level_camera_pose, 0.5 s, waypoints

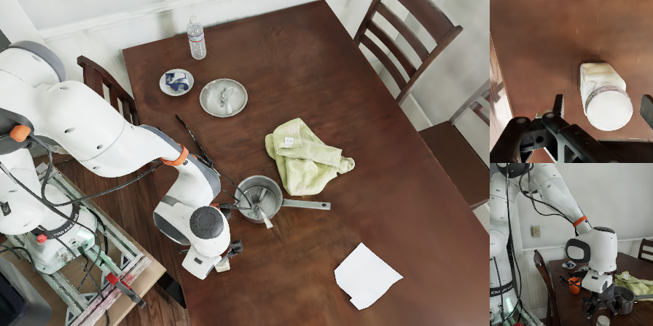R -83 1025 210, -1 100 0, 97 1 23, 78. Camera 1123, 0 89 45, 100 0 0
R479756302499600500597501523078

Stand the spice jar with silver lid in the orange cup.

R481756302500600500597500524078
